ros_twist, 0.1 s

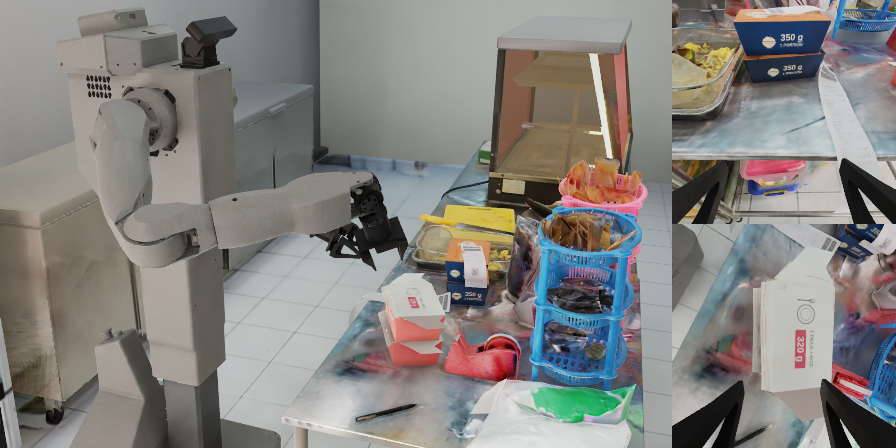R 649 -165 252, 9 46 -88, 85 42 31, 60. L 445 253 91, 93 1 -36, 1 -100 0, 89. Base. Camera 1116 -1680 917, -34 88 -34, 93 36 0

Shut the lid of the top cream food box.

finished: true
